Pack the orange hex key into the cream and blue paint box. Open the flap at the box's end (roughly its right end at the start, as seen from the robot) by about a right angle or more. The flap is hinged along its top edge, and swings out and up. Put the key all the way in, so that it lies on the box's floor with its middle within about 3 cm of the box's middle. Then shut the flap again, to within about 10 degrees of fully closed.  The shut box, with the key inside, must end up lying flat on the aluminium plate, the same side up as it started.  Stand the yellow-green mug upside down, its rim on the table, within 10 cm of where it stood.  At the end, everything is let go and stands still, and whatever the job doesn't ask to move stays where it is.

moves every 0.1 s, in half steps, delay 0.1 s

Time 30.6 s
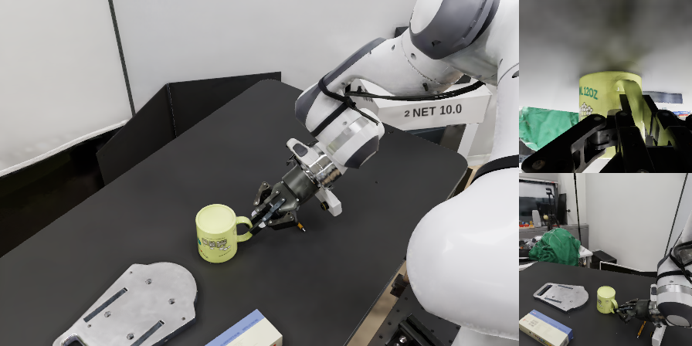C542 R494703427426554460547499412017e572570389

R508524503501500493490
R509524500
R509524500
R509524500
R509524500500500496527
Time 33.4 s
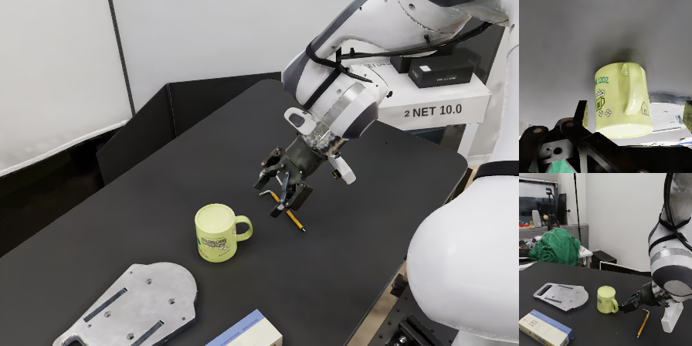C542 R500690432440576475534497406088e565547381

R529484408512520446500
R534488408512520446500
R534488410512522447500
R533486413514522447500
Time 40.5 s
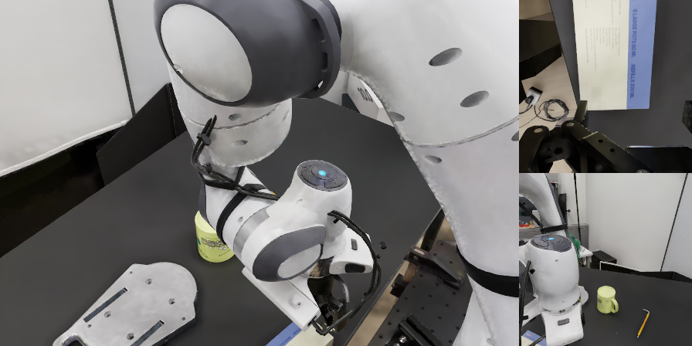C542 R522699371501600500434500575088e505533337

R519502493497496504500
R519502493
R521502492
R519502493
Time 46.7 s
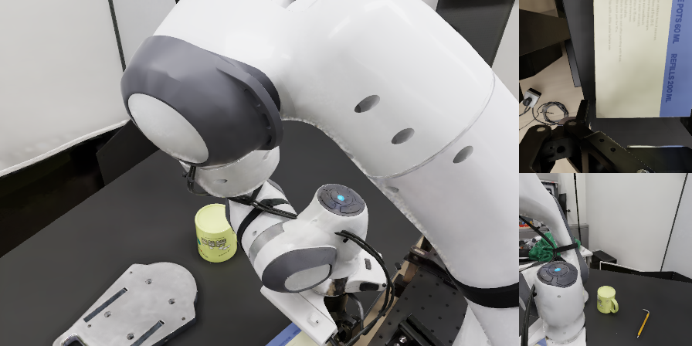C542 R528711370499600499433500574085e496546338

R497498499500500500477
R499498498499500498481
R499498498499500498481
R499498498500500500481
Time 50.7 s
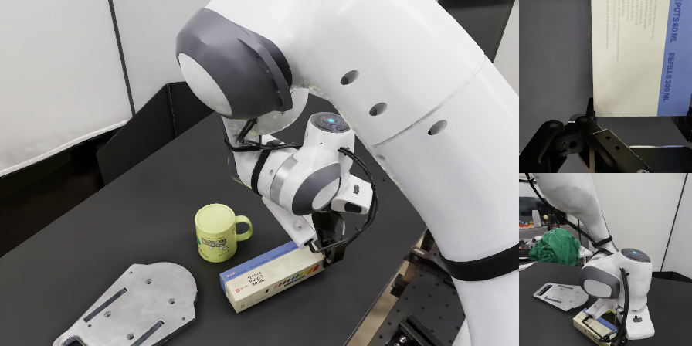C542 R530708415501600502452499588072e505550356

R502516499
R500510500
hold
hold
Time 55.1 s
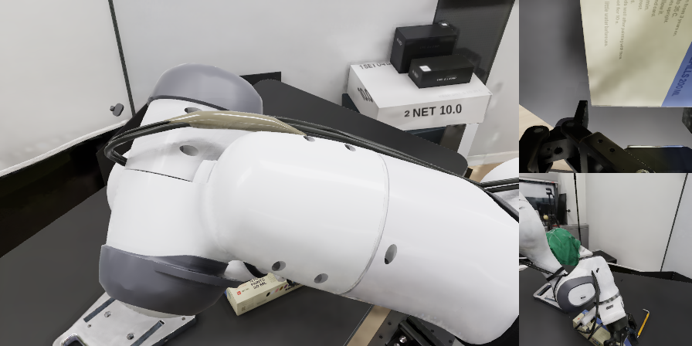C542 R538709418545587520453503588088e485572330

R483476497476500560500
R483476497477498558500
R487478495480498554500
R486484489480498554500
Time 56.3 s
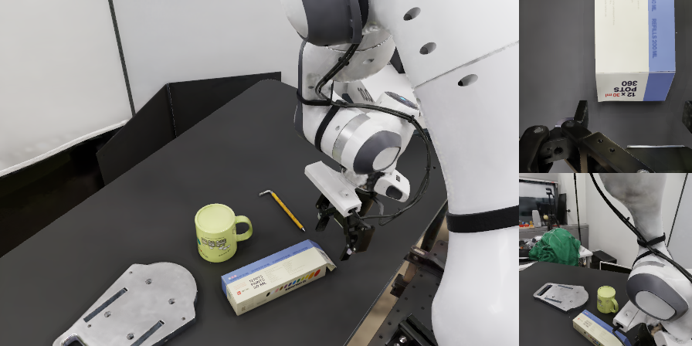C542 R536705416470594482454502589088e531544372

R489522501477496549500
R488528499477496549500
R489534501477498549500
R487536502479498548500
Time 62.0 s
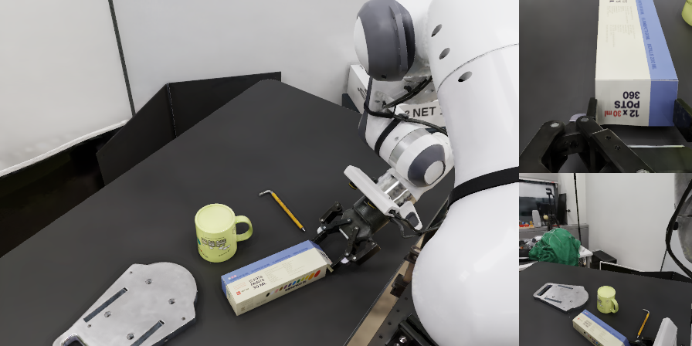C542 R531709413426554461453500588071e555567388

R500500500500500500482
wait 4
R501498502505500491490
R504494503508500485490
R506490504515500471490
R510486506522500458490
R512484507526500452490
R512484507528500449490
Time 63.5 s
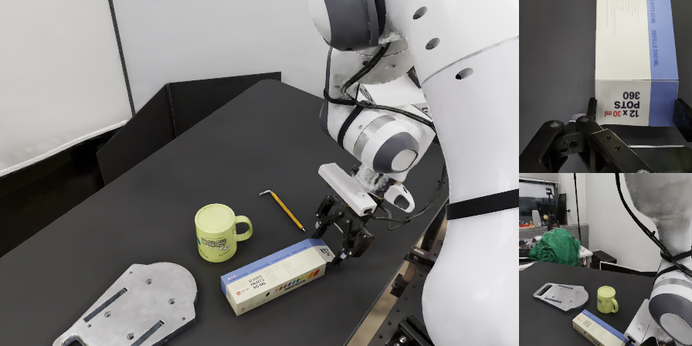C542 R533708415454585475452499587071e538549378

R516478501523504451490
R516478501523504451490
R515478499523506451490
R513476500524506453490
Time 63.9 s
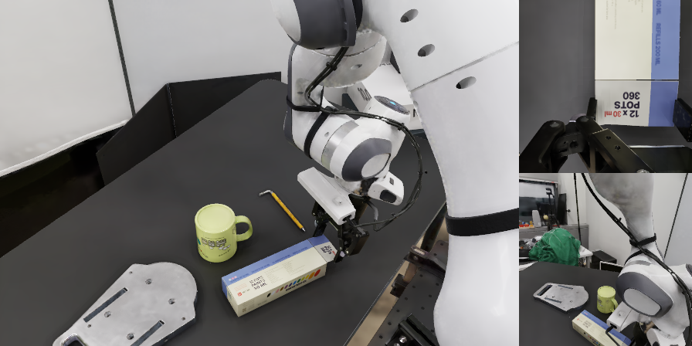C542 R535706416477597487451500587071e527544370

R510476502524506453490
R508474503526504452490
R507476505527504454490
R505478506526502452490e399530415
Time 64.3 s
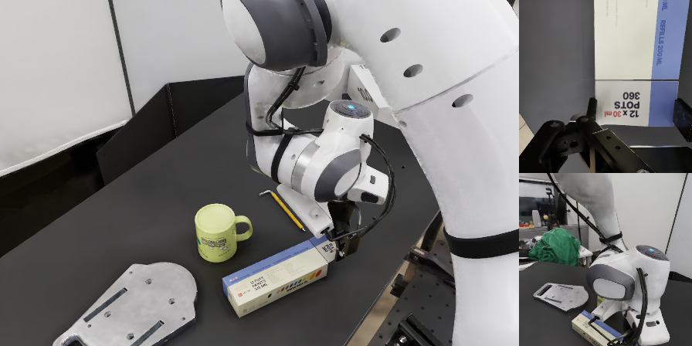C542 R536703415502600501452500588071e514543360

R508484507525502450490
R509488509527502449490
R510490511528502447490
R511492514529500446490
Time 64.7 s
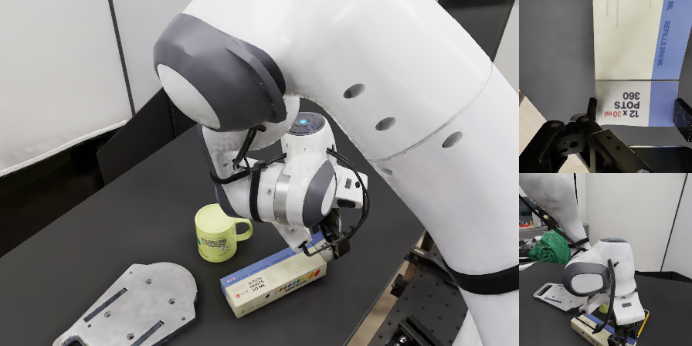C542 R535700414521597511453500588071e502546348

R510492517529500446490
R510494517529500444490
R511494519529502444490
R511494523530500443490
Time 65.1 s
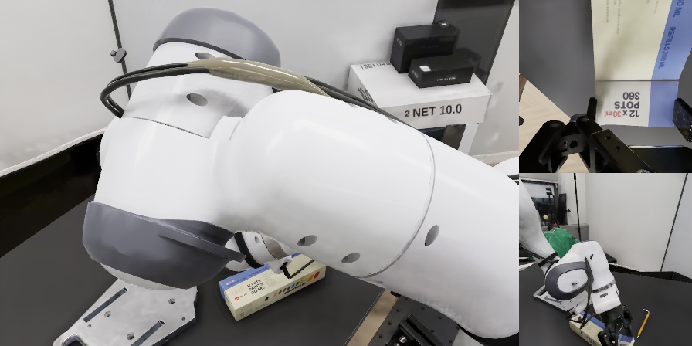C542 R535698413546586524453500588071e485564320

R509496527528500449490
R508498530525500455490
R508498530520502464490
R508498530516502473490
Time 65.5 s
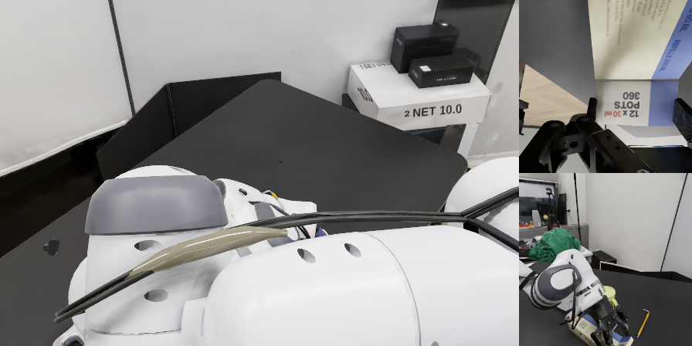C542 R535698412563570534452500588071e481583299

R506498526509504482490e502542499
R504498522506504488490e500520513
R501498515501506493490
R499500512498506496490
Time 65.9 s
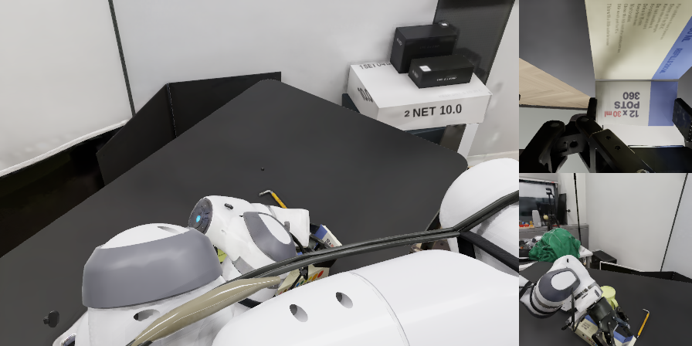C542 R536697414568562539451499587071e482591294

R498502510498506496490
R497506508498506496490
R498506505
R499506503
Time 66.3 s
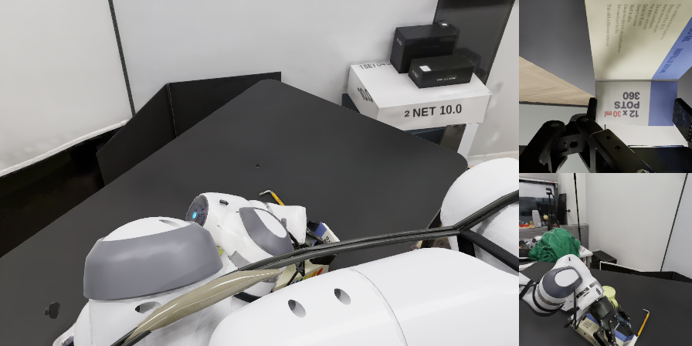C542 R536697415569562538452500588071e482591295

hold
hold
hold
hold
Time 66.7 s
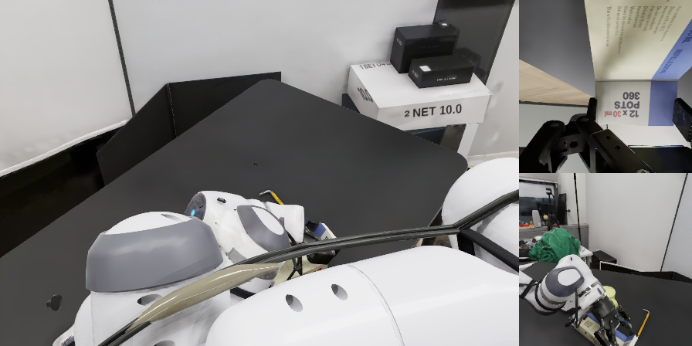C542 R536698416570562536454501589071e482591297

hold
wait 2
R500498496500498500517
R500498496500498500517
R501498497500498500517
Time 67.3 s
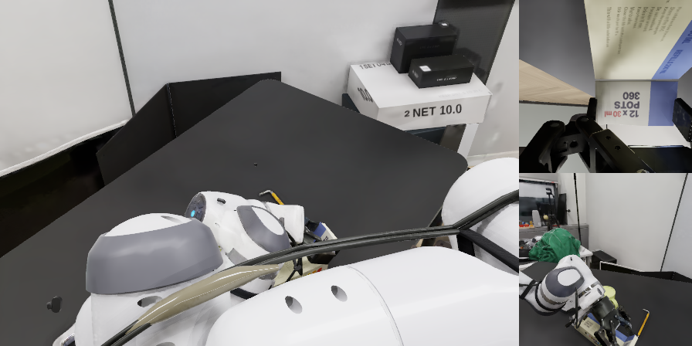C542 R536698416570561537453501588074e482591297

R501498497500500500510
R504498498
R504498498
R504498498
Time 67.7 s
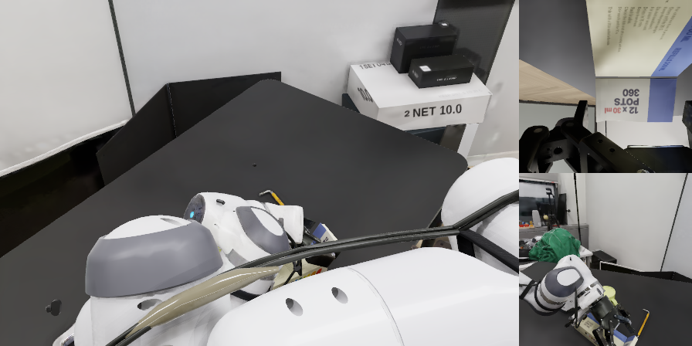C542 R535697416570561537453501588088e482591296

hold
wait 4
R497482499497500508500
R497464499492500515500
R493448503488506526460
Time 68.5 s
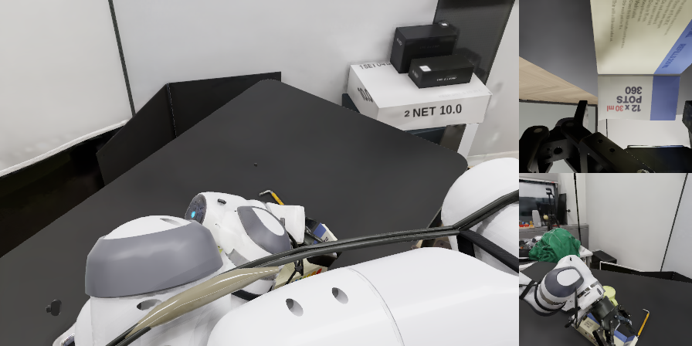C542 R536697416570561537453501588088e482591296

R487438506483512535460
R479450517482526540460
R474464524481536544460
R472480529481542544467
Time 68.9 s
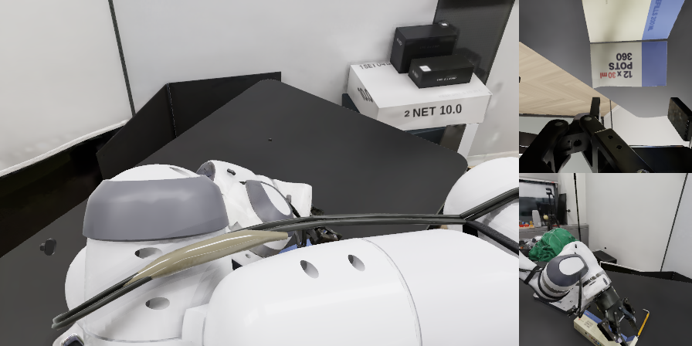C542 R536688418566568531459498591062e481580301

R467490534481544543476
R461496539483544544485
R456500541487542542494
R455502544490542543500
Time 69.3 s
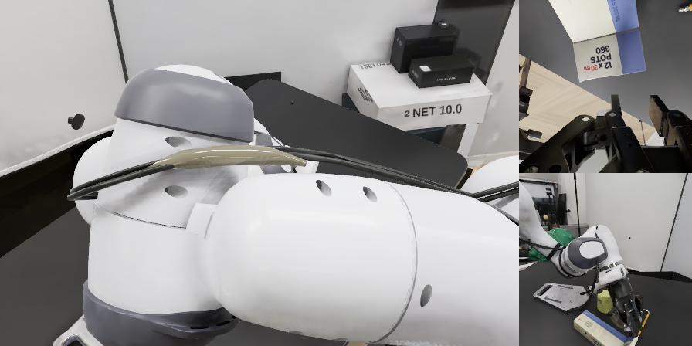C542 R535685422558580513481498598033e482568316

R455504544493544541500
R454504547497546539500
R455504549499546540500
R455506549501546539500e540464587
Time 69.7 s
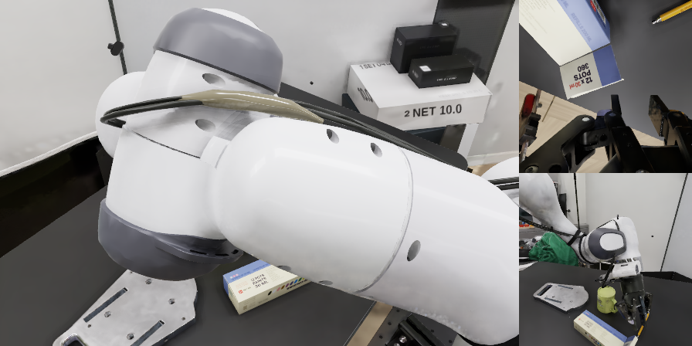C542 R531685427546589500502499600033e486563328

R456508548502548541500
R456518541507548539500
R456526537512548539500
R459536531516546537500
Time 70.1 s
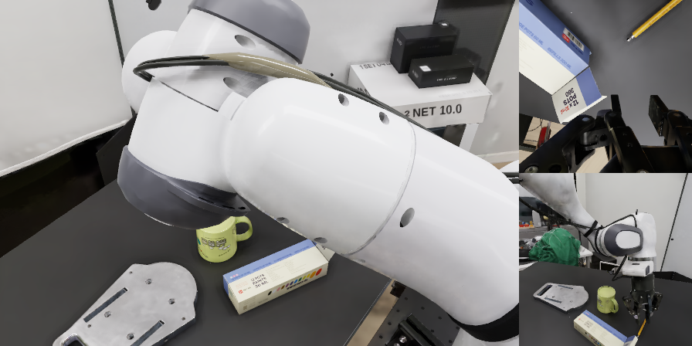C542 R529686433531595495525497597033e490560338

R460542528517546536500
R466544530520546533500
R469544533522546532500
R473542535522546532500
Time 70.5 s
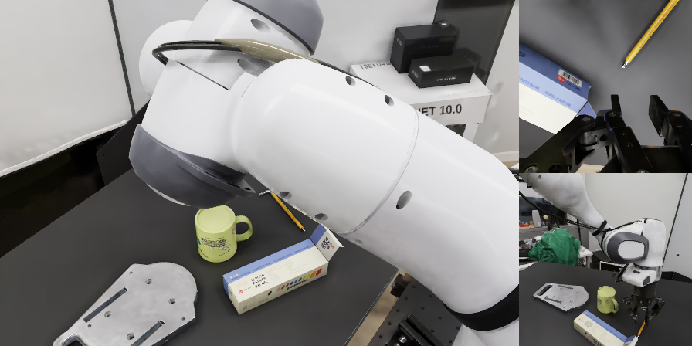C542 R526693435516599497546496589033e492560343

R475540536524546531500
R476538538524548531500
R478536537524546531500
R480524532518534524500
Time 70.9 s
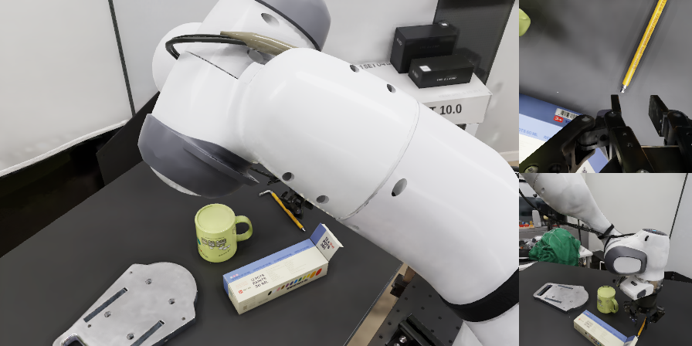C542 R524700437503600505565494576033e494561347

R482520531518530523500
R483516533517528521500
R483516533516526519500
R488512530514520515500
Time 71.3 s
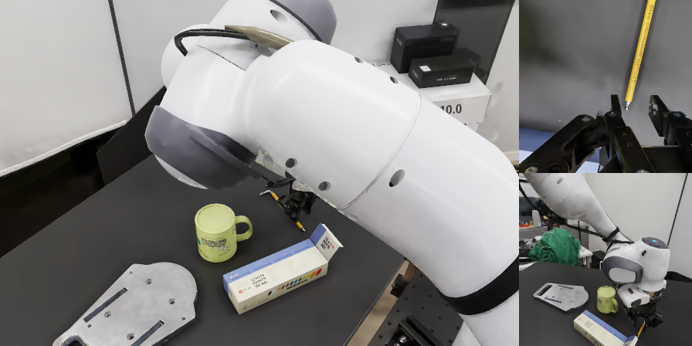C542 R522704439496599511577496564033e495562350

R490512529513518514500e525494533
R492512530513518514500e525496533
R492512530514518515500
R492510530513516514500
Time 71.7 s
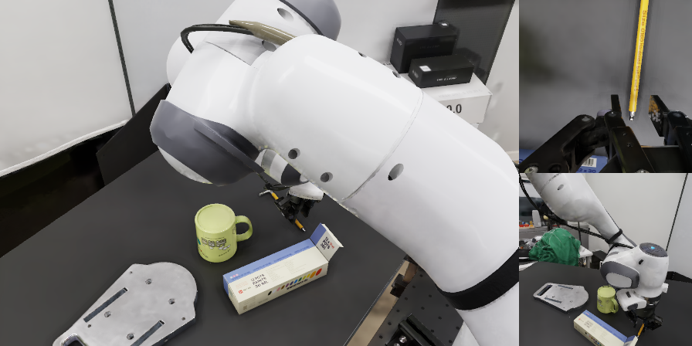C542 R521706440492599515582498557033e496563352

R494506529512512512500
R497504526511508508500
R498500523509504505500
R499500521508502503500
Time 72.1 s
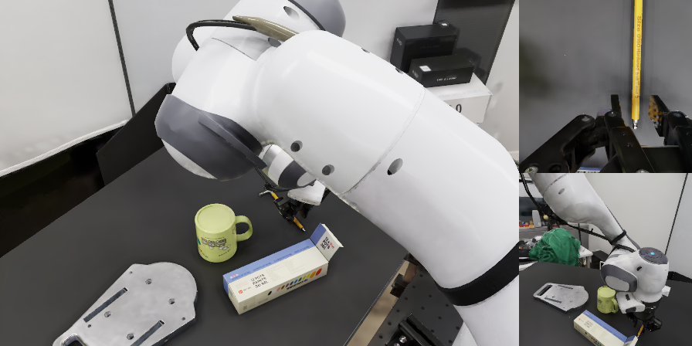C542 R520708441489598519587500550033e497563354

R499498521508500503500
R499498521506500504500
R500498518
R502498513
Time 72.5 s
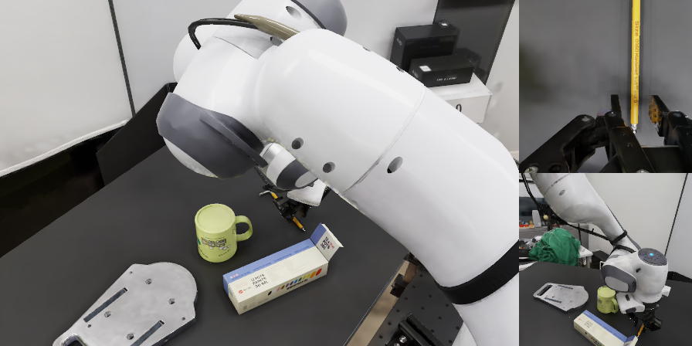C542 R520708442488597521587500550033e498563355

R499496507
R498496501
R496498495
R497500495
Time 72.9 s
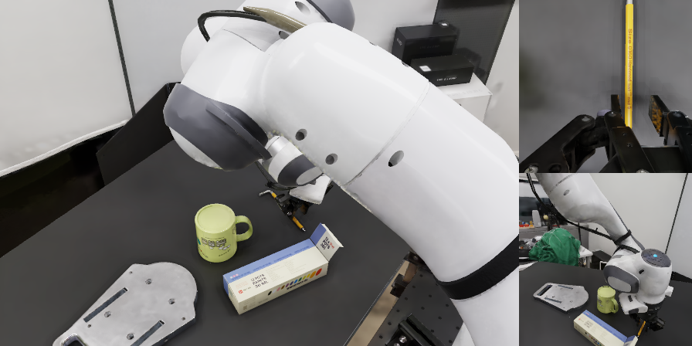C542 R520707444487597522587501550033e499563356

R499502494
R502500495
R503500496
R505500496
R505500496
R505500496
R503500496
hold
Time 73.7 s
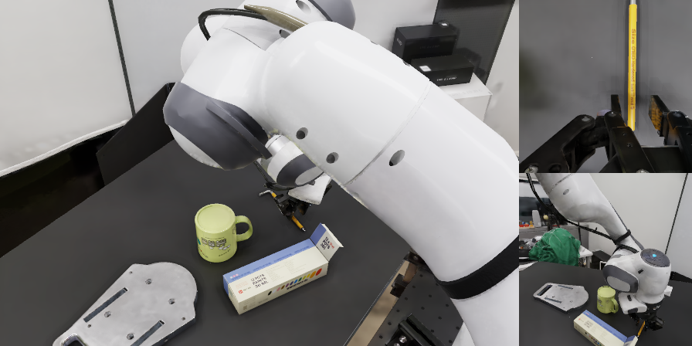C542 R520708444487597522587501550033e499562356

hold
hold
hold
hold
hold
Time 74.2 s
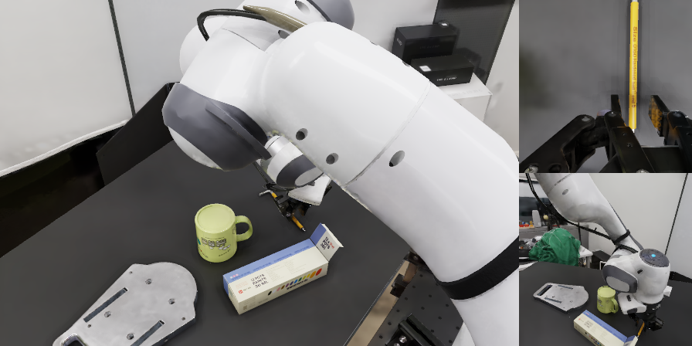C542 R520708443487597522587501550033e499562356

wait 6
R498502501
R495502504
R495502504
R497502504
R497502504
R497502504
R497502504
R497502504
R497502504
R497502504
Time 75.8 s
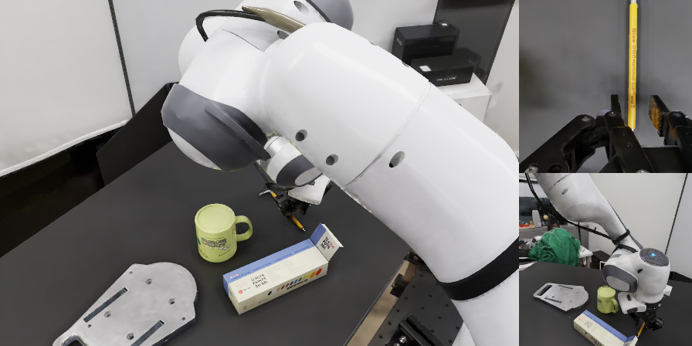C542 R520707444487597522587500550033e499562356

R499502503
hold
hold
hold
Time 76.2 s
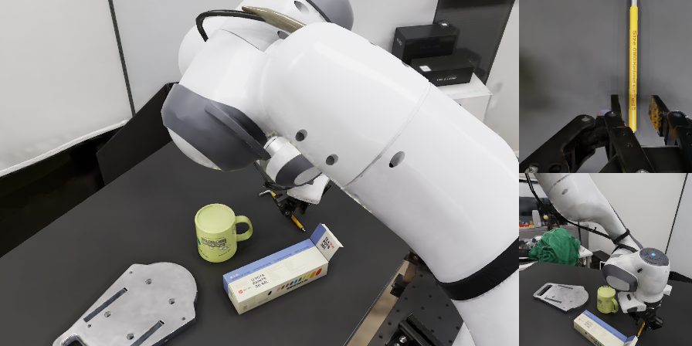C542 R520707444487597522587500550033e499563356

hold
hold
hold
R502502499
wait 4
R500504500
R499508503
R500514504
R498518505
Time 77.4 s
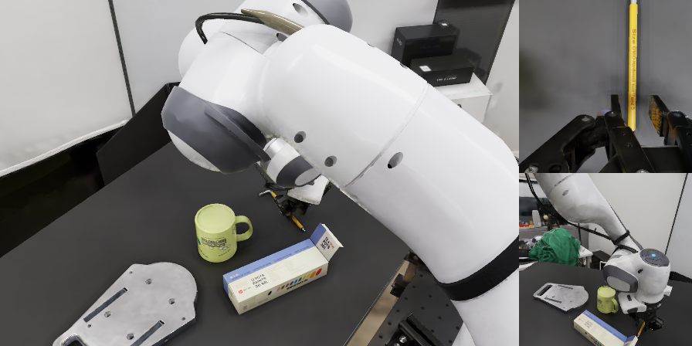C542 R520708444487597522587500550033e499563356

R499518507
R499518507502502499500
R498516505
R498514505
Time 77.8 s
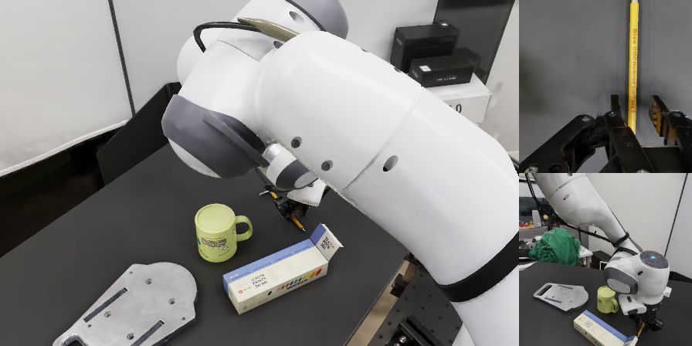C542 R520710444488597521586500550033e498565356

R497512504
R497512504503502501490
R496512502503502501490
R496512502501502502493
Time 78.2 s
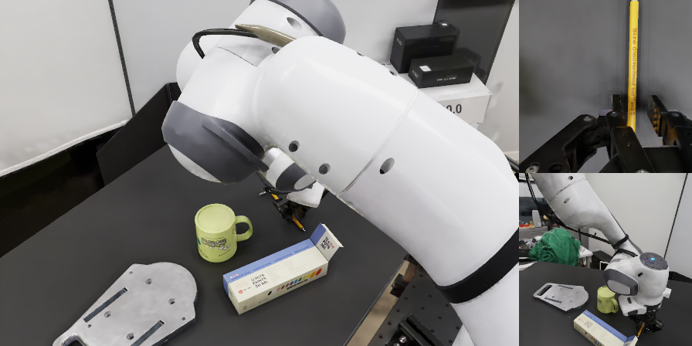C542 R520711445489597521586499550027e498567356

R496512502
R496512502
R496514500
R496514500
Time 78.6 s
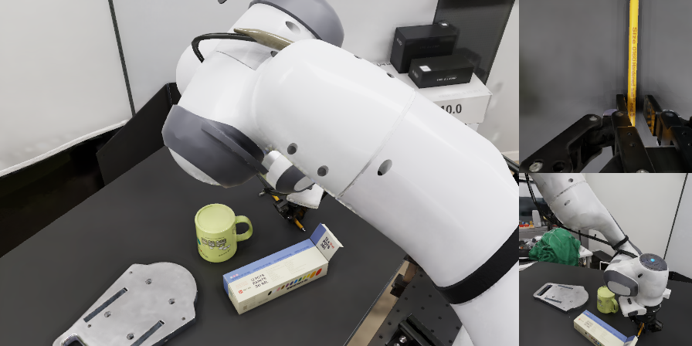C542 R520712445489597521586499551023e498568356

R496514500
R496514500
R500500500500500500500
hold
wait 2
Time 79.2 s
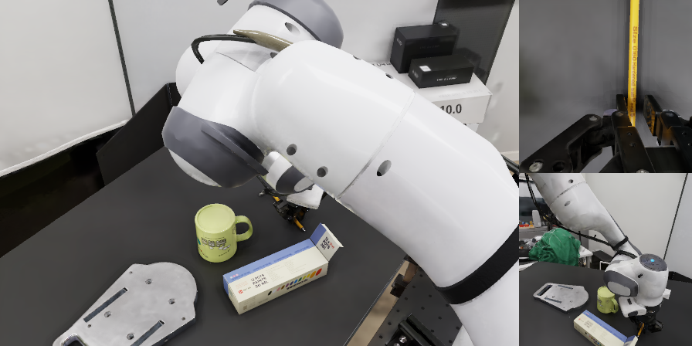C542 R520712445489597521586499551023e498568356

hold
R500500500500500500477
R500500500500500500477
R500500500500502500479
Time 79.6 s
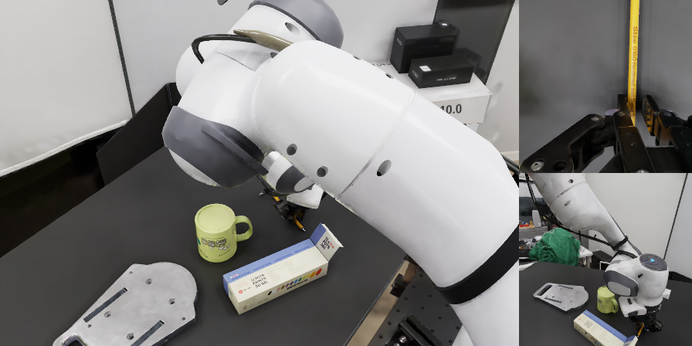C542 R520712445489597521586499551015e498568357

R500500500500502500489
R499500498500502500493
R499500498500500500493
R499500498500500500493
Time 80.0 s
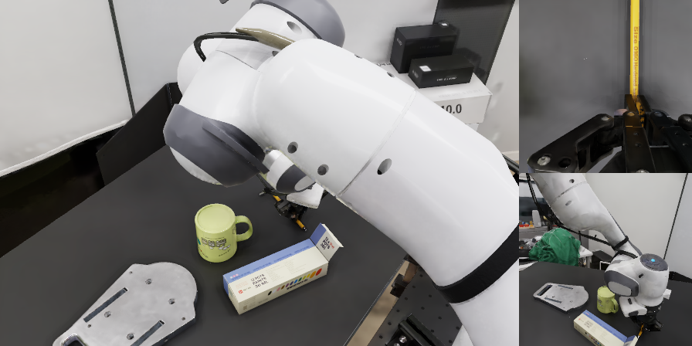C542 R520712445489597521586499551007e498568357

hold
hold
hold
hold
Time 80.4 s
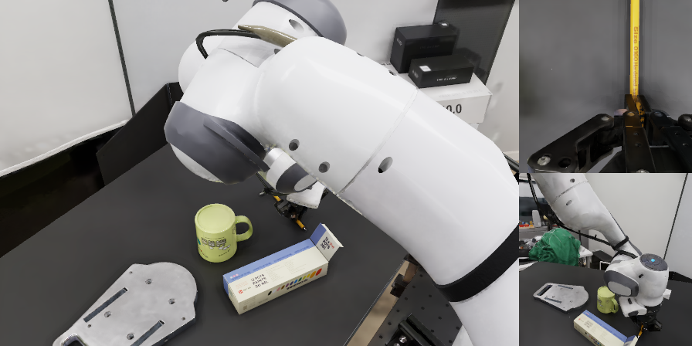C542 R520712445489597521586499550007e499568357

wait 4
R499482498
R499466498
R499430498501488502493
R501394497502478504493
R503364496503464505493
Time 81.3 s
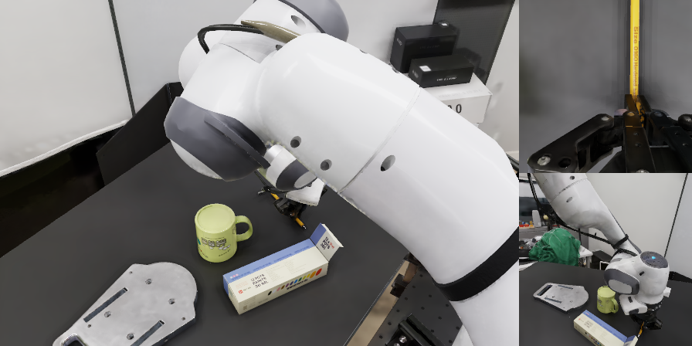C542 R520711445489597520585498552007e499567357

R501348488502452508493
R507354479500446509493
R518366469498444510493
R541396460498444510493e557394484
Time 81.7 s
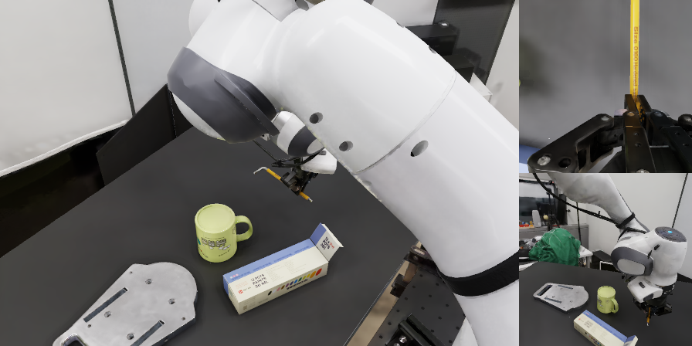C542 R521694449486597520574497568007e502553355

R561420455498442510493e562412495
R576448455498446510493
R586466457498450510493
R577478463498458510493
